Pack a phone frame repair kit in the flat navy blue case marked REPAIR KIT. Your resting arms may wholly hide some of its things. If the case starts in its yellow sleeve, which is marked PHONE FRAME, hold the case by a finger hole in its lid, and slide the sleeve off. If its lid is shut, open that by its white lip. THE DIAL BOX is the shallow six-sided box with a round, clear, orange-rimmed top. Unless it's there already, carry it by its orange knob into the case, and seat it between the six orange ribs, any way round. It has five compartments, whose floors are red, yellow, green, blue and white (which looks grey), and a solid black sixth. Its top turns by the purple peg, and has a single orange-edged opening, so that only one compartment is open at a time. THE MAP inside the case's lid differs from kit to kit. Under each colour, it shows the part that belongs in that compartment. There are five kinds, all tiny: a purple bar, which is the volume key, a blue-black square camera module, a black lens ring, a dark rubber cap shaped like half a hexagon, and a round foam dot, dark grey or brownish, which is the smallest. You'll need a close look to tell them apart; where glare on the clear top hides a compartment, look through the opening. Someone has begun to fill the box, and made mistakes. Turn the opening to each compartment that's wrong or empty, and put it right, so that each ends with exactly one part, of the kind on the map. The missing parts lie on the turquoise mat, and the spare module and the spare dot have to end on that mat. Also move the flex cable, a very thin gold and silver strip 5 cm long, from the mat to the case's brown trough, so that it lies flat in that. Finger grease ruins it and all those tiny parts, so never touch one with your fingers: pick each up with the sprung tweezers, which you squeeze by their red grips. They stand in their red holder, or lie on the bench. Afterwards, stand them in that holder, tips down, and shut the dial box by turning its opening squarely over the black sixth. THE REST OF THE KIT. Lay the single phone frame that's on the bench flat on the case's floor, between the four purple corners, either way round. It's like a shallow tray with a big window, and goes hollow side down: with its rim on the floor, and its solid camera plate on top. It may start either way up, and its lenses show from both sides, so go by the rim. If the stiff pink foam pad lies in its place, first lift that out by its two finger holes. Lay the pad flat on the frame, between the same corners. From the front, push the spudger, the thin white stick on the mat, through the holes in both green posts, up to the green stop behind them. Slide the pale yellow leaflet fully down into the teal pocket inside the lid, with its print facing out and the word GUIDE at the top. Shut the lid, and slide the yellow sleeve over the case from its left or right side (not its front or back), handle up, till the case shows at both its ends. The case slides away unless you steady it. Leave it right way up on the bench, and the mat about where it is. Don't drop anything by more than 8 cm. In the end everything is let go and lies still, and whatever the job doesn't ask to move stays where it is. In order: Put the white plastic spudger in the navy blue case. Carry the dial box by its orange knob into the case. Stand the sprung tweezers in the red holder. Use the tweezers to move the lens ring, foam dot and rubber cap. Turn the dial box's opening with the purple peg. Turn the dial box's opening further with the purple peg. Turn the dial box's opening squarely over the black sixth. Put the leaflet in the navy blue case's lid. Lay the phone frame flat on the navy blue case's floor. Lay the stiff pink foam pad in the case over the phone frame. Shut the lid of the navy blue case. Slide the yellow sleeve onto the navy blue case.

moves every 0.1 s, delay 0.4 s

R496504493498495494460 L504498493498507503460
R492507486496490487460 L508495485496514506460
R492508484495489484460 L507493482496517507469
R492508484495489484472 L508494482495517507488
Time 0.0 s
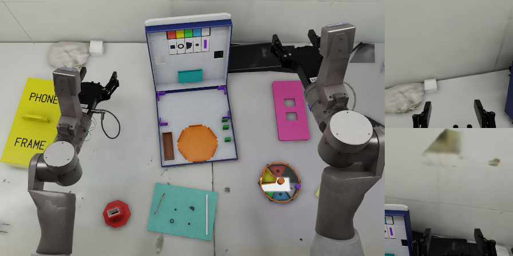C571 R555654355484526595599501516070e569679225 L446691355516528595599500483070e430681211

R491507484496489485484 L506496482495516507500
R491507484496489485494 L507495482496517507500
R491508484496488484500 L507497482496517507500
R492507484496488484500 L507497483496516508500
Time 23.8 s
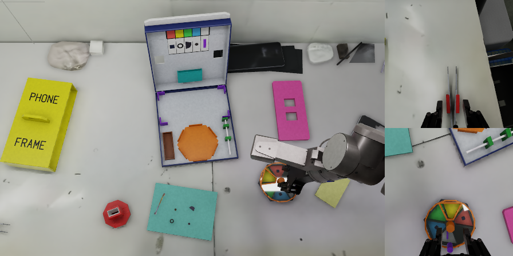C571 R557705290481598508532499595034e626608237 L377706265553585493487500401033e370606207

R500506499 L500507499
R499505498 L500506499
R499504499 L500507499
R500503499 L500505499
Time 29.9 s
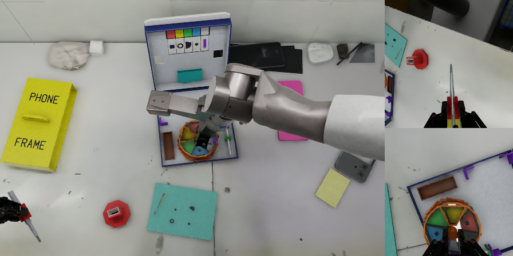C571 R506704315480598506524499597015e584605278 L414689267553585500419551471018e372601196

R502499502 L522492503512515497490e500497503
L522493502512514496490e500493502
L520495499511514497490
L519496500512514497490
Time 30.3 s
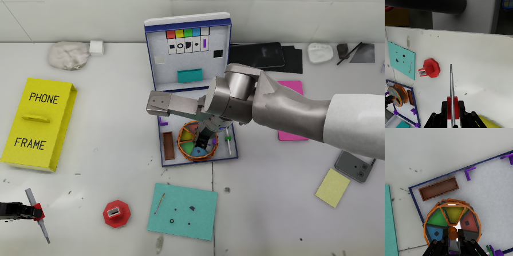C571 R506704315480598505524500597015e583604278 L422686267555584500416555499018e372602196

L520495501512514496490
L520496500511514496490
L520497500512514496490
Re496494501 L520498500512515496490
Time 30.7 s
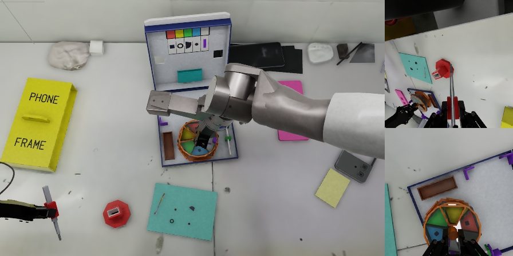C571 R506704315480598506524499597015e583603278 L430684268559581503422556527018e372601197

Re496493501 L520499500511515497490
L519499501512513496490
L518499500513512495490
L515500499513512495490
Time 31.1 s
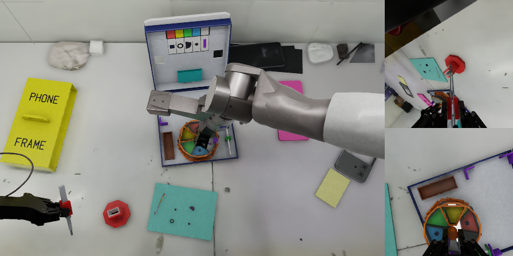C571 R506704315480598505524500597015e583602278 L438683269564577505433552553018e371602198

L513500499514511495490
L512501499514510495490
L511501499514511495490
L511501499514511495490
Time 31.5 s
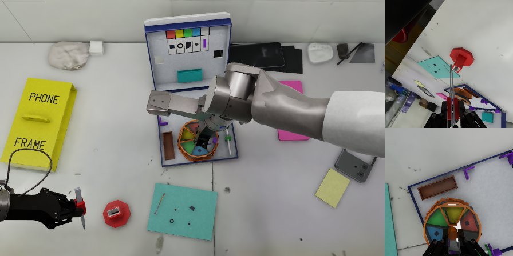C571 R506704315480598505524499597015e582601278 L445683270569572506448543574018e371603200

L511501500514510495490
L510501500512509495490
L508501501510508496490
L507502501509507497490
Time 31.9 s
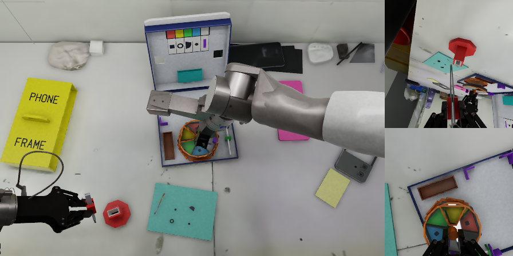C571 R506704315480598505524499597015e582601278 L450683270575565509465528590018e371604201

L507501501508506497490
L506501501508506497490
L506501501509506497490
Re497495500 L504501501506504497490
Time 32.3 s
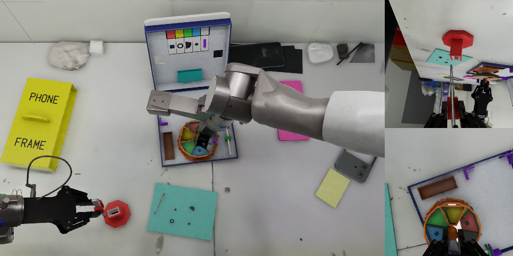C571 R506704315480598505524499597015e582601278 L454684270581558509479513597018e370605203

Re497495500
hold
hold
hold
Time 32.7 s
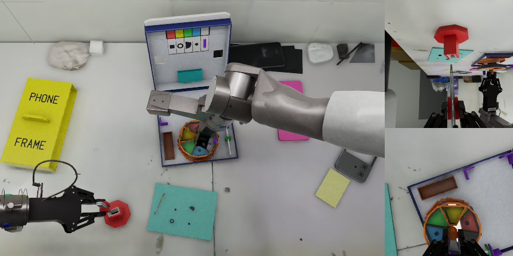C571 R506704315480598505524500597015e582601278 L457684270584553509489501599018e370606205

hold
R500505499 L499502500501499500490
R500509498 L498503500
R500512497 L498505499
R500511498 L499505500
R500508499 L500504500
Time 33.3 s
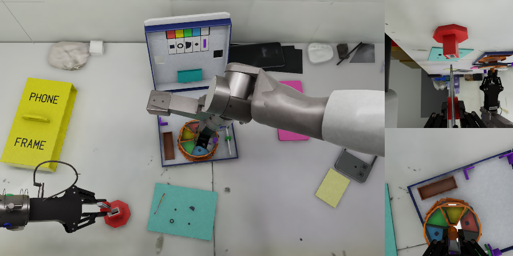C571 R506704316480598506524499597015e581600278 L457685270585552509489500599018e370607206

R500506499 L501504500
R500506499 L500506501
R500505499 L500506500
R500503499 L500505500
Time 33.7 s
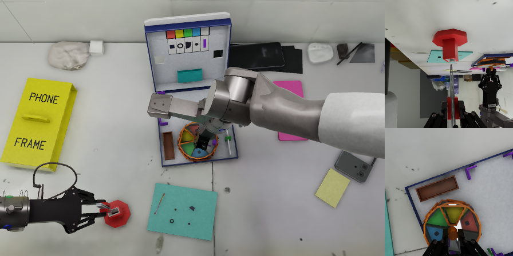C571 R506707315480598506524499597015e581602279 L457686270585552510489500599018e370607206

L500505500
L500505501
R500501499499500501520 L500503500
R500501499499500501520
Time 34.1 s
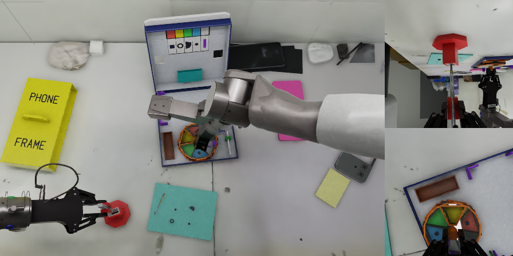C571 R506709315480598506524499597015e580603279 L457688270585552510489500599018e370607207

R501501500500500500515
hold
hold
hold
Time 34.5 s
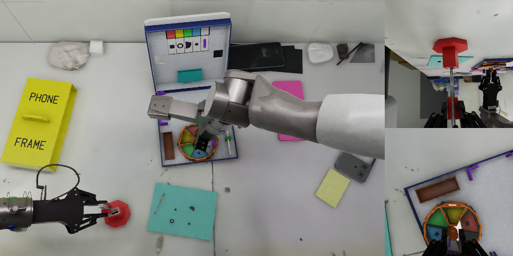C571 R506709315479598505524500597024e580603279 L457690270585552510489500599018e370608208

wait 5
R500497500 L501502500500500499490
R500495500 L501505500
R500490501 L500509500
R500486501 L500510500
R499477502 L500511500
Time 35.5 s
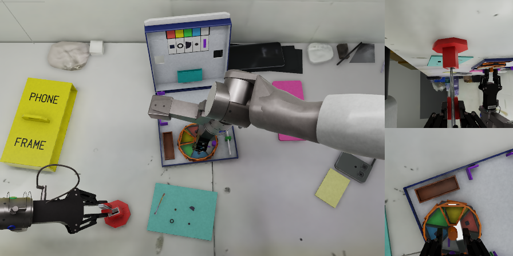C571 R506709315479598505524500597033e581603279 L457690270585552510489500599018e370608208

R499469502 L500510500
R512478505501496505494 L500507500
R527491506501491510494 L500505500
R533499506500493508500 L500503500
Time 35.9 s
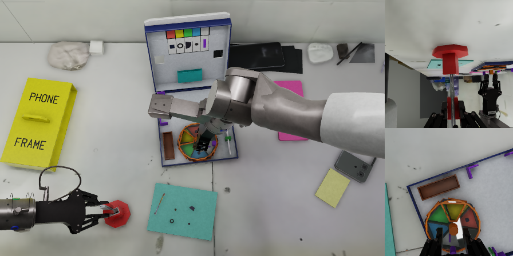C571 R506705314480598505524500597033e582601278 L457693270585551510489499599018e370609210

R532499505500493508500 L500502500
R533498505500491510500e534509482 L500502500
R531499506500494508500e529512483
R530500507500494509500 L500501500500500500519
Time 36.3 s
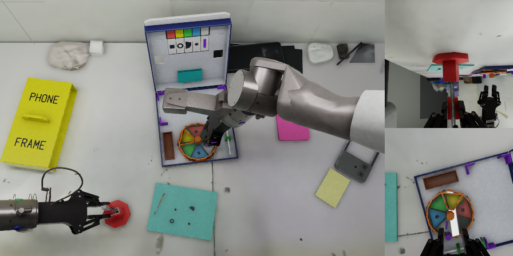C571 R512699315470595503515502599028e590597274 L457696270585551510489500599018e370610211

R532499505500491510500 L500500500501500500519
R532502507500494507500 L500500500500500500514
R531501506501493508500e516517488 L500497500499500506500
R530500505501492510500e515519489 L499494500498500511500
